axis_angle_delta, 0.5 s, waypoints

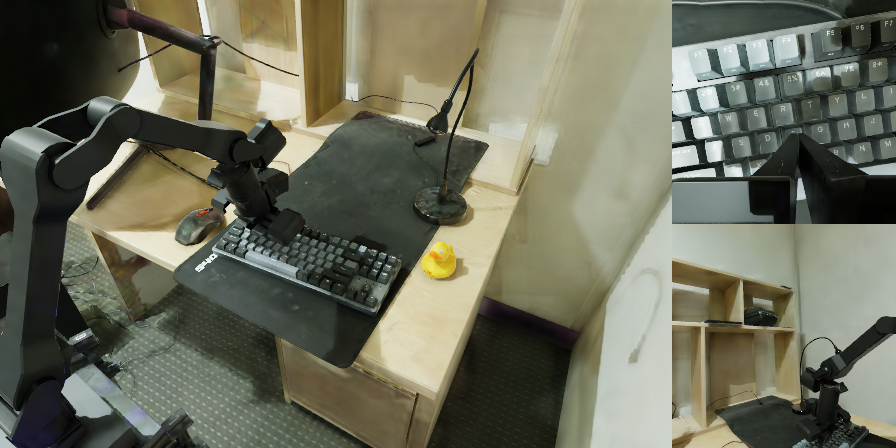R 449 20 57, 28 -1 -96, 0 -100 1, 0. Camera 8 -461 622, 62 45 -64, 58 -81 0

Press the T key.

position: 2.0 -1.1 0.6; rotation: 0.62 0.38 0.69 0.3
